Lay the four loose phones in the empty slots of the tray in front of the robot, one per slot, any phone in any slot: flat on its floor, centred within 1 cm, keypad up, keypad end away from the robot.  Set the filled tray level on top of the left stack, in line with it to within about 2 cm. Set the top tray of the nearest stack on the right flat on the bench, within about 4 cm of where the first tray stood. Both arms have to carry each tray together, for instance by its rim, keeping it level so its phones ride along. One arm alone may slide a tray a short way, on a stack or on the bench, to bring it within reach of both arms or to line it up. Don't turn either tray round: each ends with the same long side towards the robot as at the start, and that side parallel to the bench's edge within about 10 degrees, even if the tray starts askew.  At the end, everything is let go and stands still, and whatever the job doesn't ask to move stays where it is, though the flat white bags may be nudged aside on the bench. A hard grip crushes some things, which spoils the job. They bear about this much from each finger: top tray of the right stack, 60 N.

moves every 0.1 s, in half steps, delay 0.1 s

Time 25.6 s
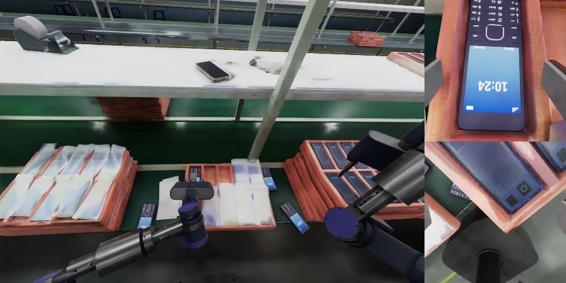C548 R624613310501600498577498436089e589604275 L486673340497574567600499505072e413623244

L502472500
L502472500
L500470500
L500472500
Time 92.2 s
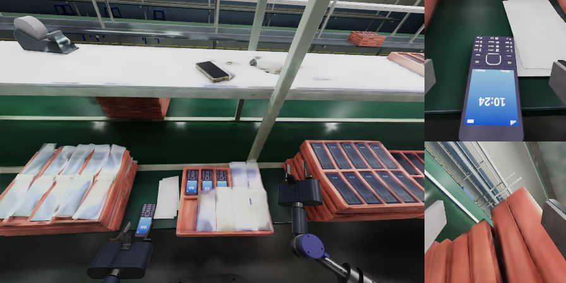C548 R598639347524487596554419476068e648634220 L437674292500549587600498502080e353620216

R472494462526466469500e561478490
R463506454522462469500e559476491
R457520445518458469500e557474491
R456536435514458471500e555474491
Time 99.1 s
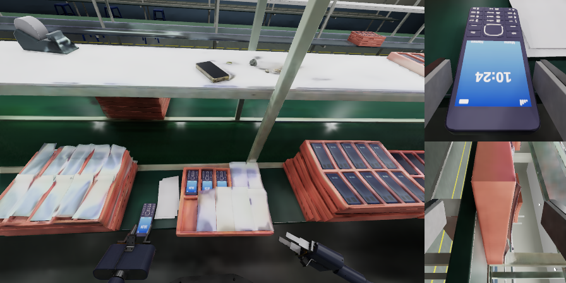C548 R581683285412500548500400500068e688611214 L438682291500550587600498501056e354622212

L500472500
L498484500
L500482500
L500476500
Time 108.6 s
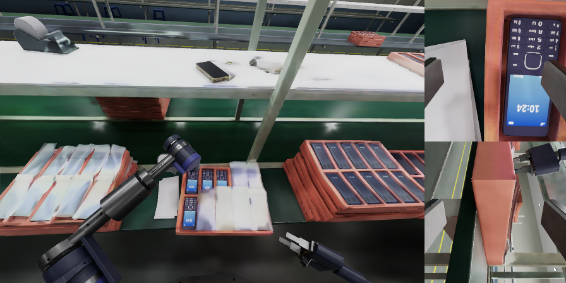C548 R581683285412500548500400500068e688611214 L473667347499596527600500504068e424612258

hold
hold
R488500503 L500508504500502500492
R477498509 L501514510500502500492
R475498509 L501514510500502500484
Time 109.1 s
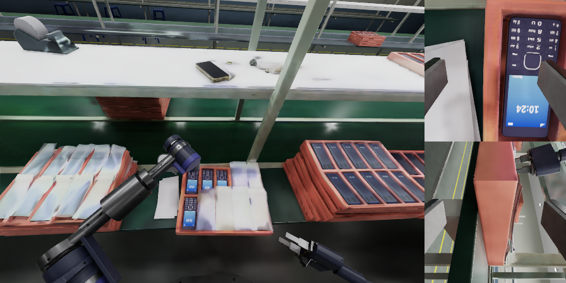C548 R580683285412501548499400500068e688612214 L473668347500596526600499504062e424612258

R477498509e481518481 L499512510500502500484
R477500509e481518479 L499512510500500500484e485490515
R482500507502502500500 L502510508500500500484e483490517
R484500505 L500510508500502500490
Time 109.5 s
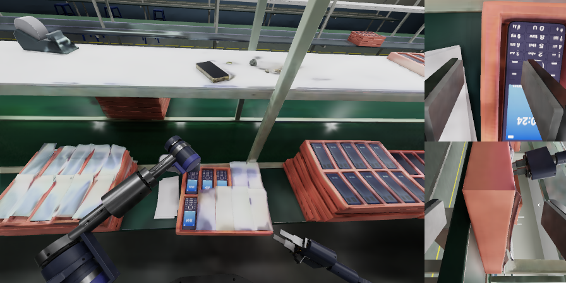C548 R575682287412500548500400500068e685614212 L473671349500597526600499503040e423611260

R484500505 L500508508500502500495
R486498505 L500508506
R488498505 L502506506
R490500505 L502506504
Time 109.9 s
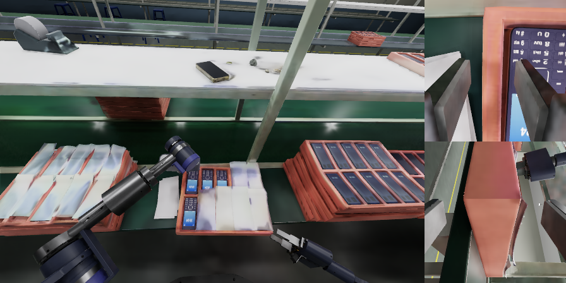C548 R572683287412500548500400500068e683616212 L473673351500597526600499502030e422610261

R490500503 L500506504e487492511
R490500503500502500494 L500506502e485494511
R492500504500502500494 L498508502
R494500504 L500508500
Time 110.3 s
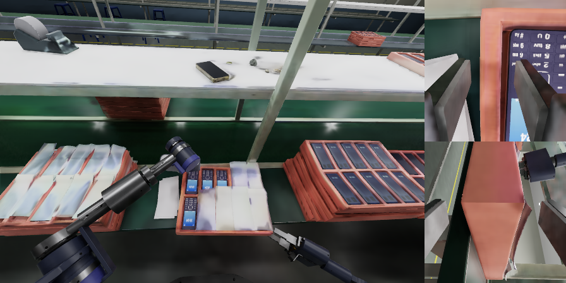C548 R570683288413500549499400499064e682617212 L473674351500597526600499502030e420609262

R494500504 L500506498
R496500504 L498506498
R496500504 L500506500
R496500502 L500506500e490496507
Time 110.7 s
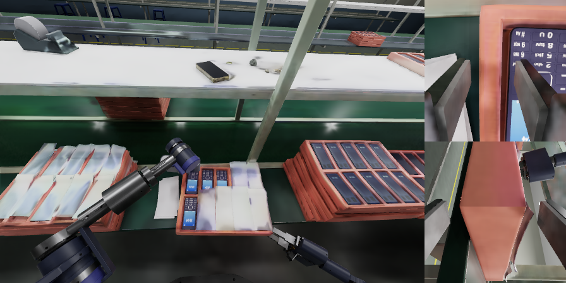C548 R569683289413500549499400500063e682617212 L473675351500597526600499502030e420609262

R496500502 L500504500e488496507
R496500504 L498504500
R496500504 L500504500
R496500502 L500506500
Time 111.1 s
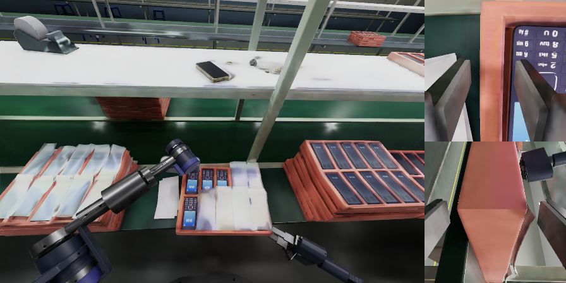C548 R568683289413500549499400500063e681618213 L473677351500597526600499502030e419608263

R496500502 L500504500
R496500502 L500504498
R496500502 L500506498
R496500502 L500506500
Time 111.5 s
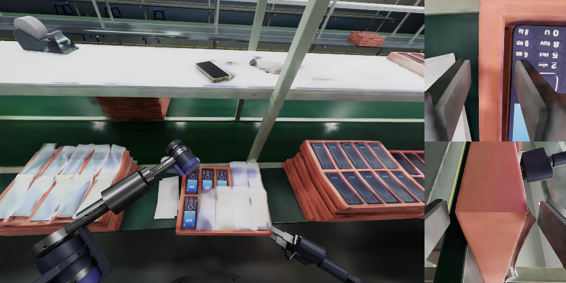C548 R567683290413500549500400500063e681618213 L473678351500597526600499502030e419609263

R496500502 L500504500e490494507
Le489494509
R498500502500500500492 L498500502500500500492
R498500500500500500492 L500500500500500500492
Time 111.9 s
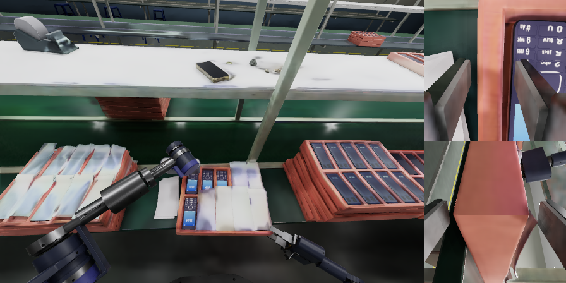C548 R567683290413500549500400500060e680618213 L473679350500597526600499502027e418608264

R500500500500500500484 L500500500500500500485
R500500500500500500484 L500500500500500500485
R500500500500500500484 L500500500500502500488
R500500500500500500484 L500500500500500500492
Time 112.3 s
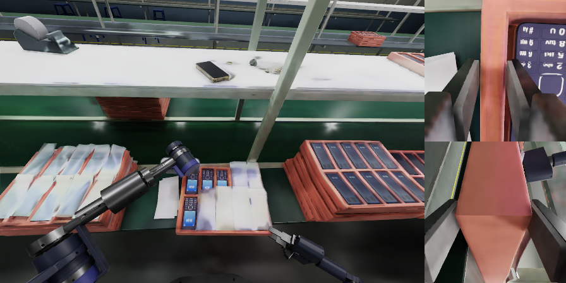C548 R567683290413501549499400500045e680618213 L472679351500597526600499503018e418608264

R500500500500500500492 L500500500500500500492
R500500500500500500492 L502500500500500500492
R500500500500500500492
hold
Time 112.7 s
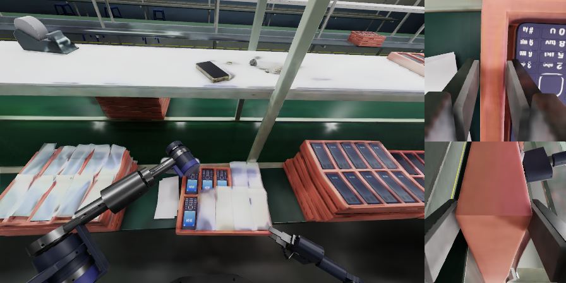C548 R567683290413501549499400500045e680618213 L472679351500597526600499503018e417608264

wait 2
R500488500 L500488500
R500476500 L498476500
R502472500 L498472500
R502472502 L500472502
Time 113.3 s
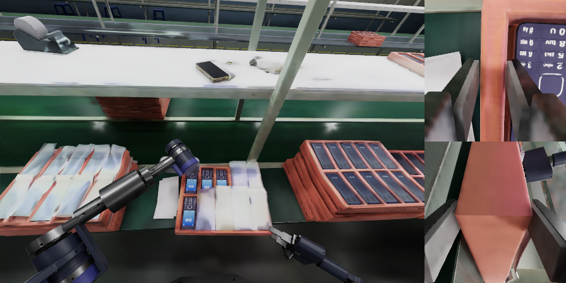C548 R566680290413501549499400500045e681617213 L472676350500597526600500503018e417608264

R500482500 L502482502
R500494500 L502492502
L500498500
hold
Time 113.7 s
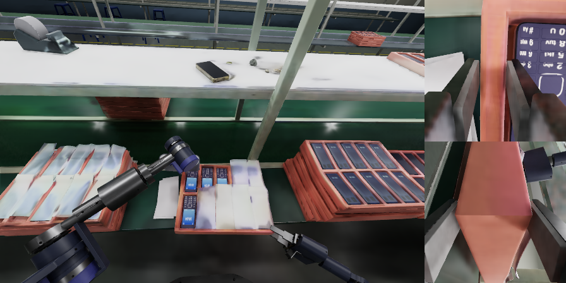C548 R566677290413501549499400500045e683616212 L472673350500597526600500503018e416607265

hold
R490492499 L490492501
R482486501 L480484501
R478484501 L476484501
R478484501 L476484501
R478484501 L478484501
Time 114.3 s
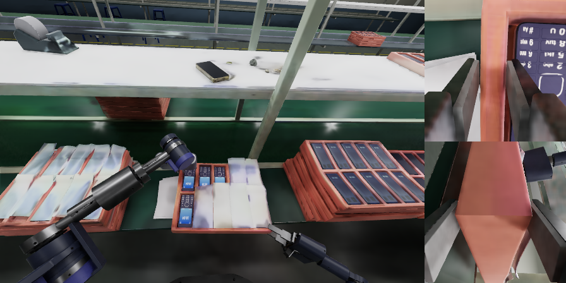C548 R563674290413501549499400500045e683616212 L468670350500597526600500503018e414607265

R480484501e501500510 L478484501
R482486501e501498512 L480486499
R482486501 L480486499
R478484501 L478484501
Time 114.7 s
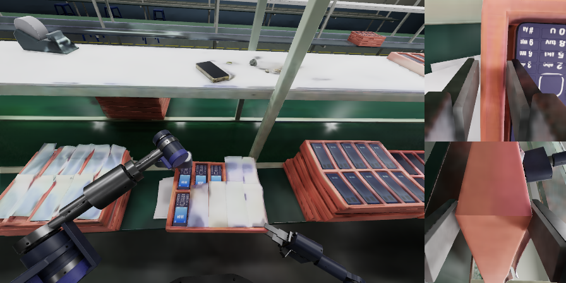C548 R558671290413501549499400500045e683616213 L464667350500597526600500503018e410608265

R476484501 L476484501
R478484501 L476484501
R480484501 L476484501
R478484501 L478484499
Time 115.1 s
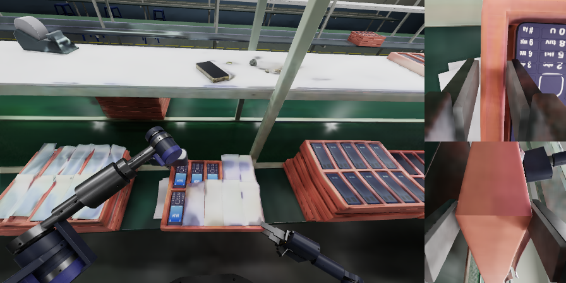C548 R554667291413501549499400500045e682617212 L459663350500597526600499503018e407608265

R480486501 L480486499
R482486501 L480486501
R480486501 L478484501
R478484501 L476482501
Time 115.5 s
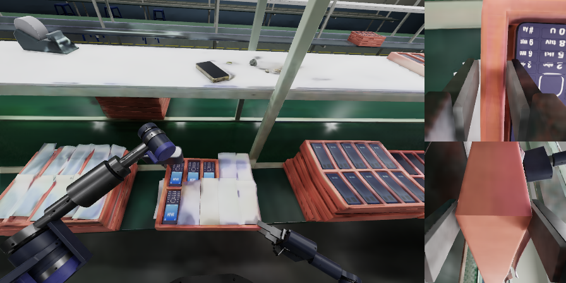C548 R549664291413501549499400500045e681618212 L455660350500597526600500503018e403608265

R478484501e495504510 L476484501
R478484501e495504510 L478484499
R478482503 L478484499
R480486501 L478486501
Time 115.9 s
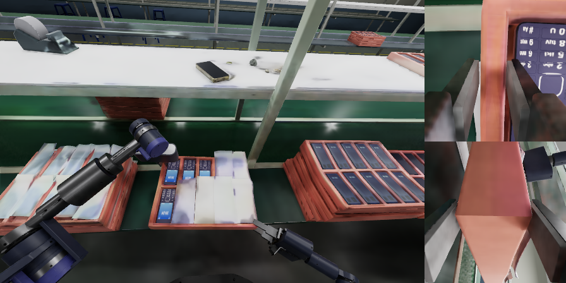C548 R545661291413501549499400499045e679619213 L450657350500597526600499503018e400608266

R480486501 L478486501
R480486501500498500490 L478484501
R478484501 L478484501
R478484501 L478482499
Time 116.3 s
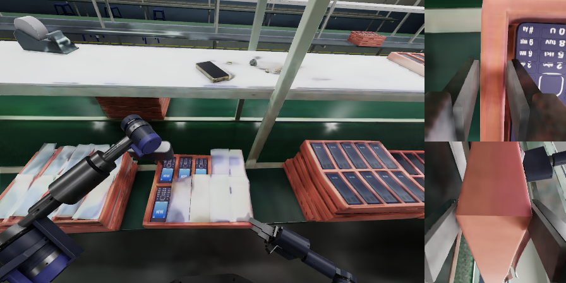C548 R540657291412501548499400499045e678620212 L445653350500597526600499504018e397607266

R476482501 L478482499
R478484501 L478484501
R482486501 L480486501
R480484501 L480484501
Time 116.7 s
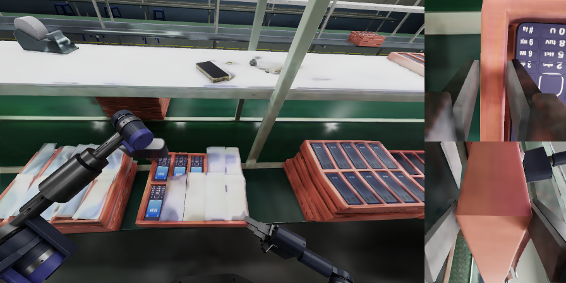C548 R535654291412501548499400499045e675622212 L441650350500597526600499504018e393607266

R478484501 L478484501
R478484501 L476484501
R478484501 L476484501
R478484501 L478484499
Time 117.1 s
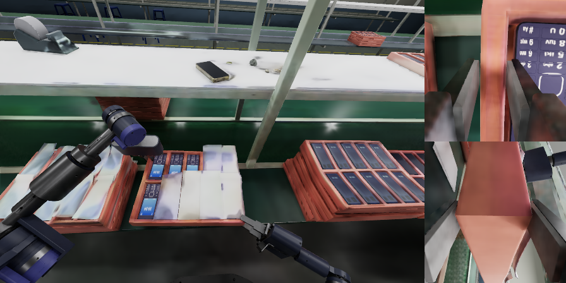C548 R531651291412501548499400499045e672624211 L436647350500597526600499504018e391606266

R478484501 L478482499
R480486499 L480484501
R480486499 L480486501500500500490
R478486501 L478484501
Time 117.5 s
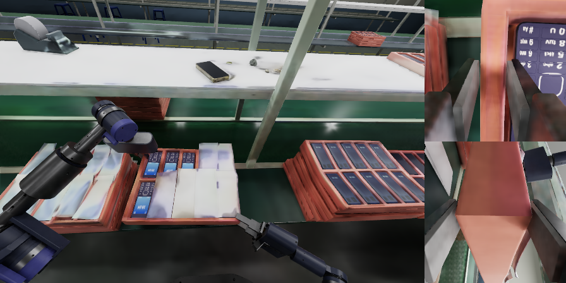C548 R527648291412501548499400499045e669626210 L432644350500597526600499504018e388605267

R478484501 L476484501
R478484501 L478484499
R478484501 L478482499
R478482501 L478482501
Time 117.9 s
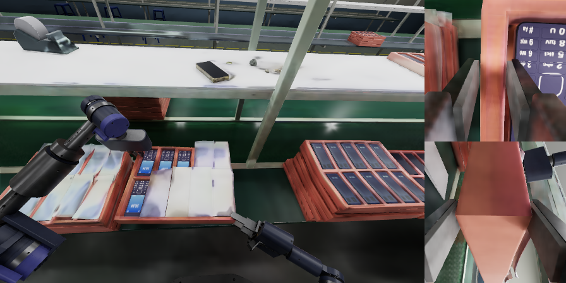C548 R522644291412501548499400499045e664628208 L426640350500597526600499504018e385604267

R480484501 L480486501
R478490501 L478488501
R474490500 L474490498
R474490498 L474490498
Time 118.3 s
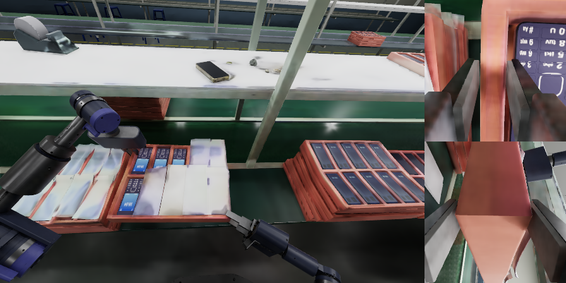C548 R517641291412501548499400499045e660630207 L422637350500597526600499504018e382603267

R474490498 L474490498
R474492498 L474492498
R472492498 L474492500
R478492499 L478492501
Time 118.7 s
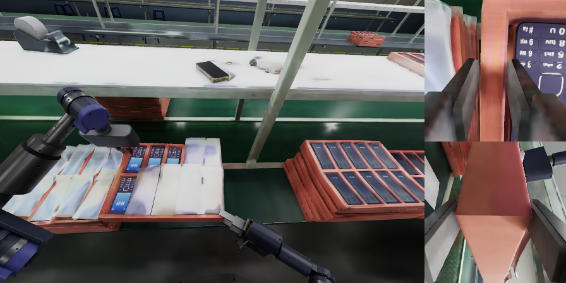C548 R512639291412501548499400499045e655632206 L417635350500597526600499504018e379603266

R478496499 L478496499
R474500500 L474498498
R472500498 L472500498
R472500498 L472500498
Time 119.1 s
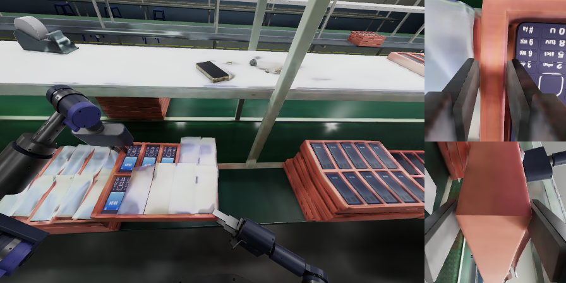C548 R507638291412501548499400499045e650634206 L412634350500597526600499504018e376602266

R472500498 L472500498
R472500498 L472500498
R472500500 L472500498
R478500499 L480500499
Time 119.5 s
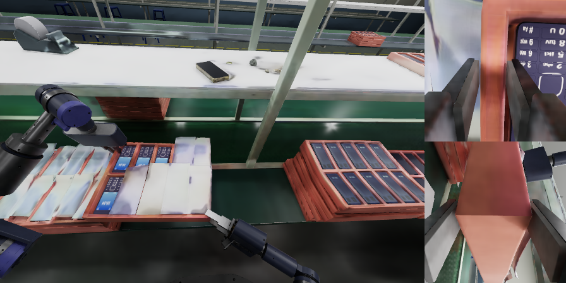C548 R501638291412500548499400499045e644636205 L406634349500597526600499504018e372602264

R478498499498498500490 L480500499
R474500498 L474500498
R472500498 L472500498
R472500498 L472500498
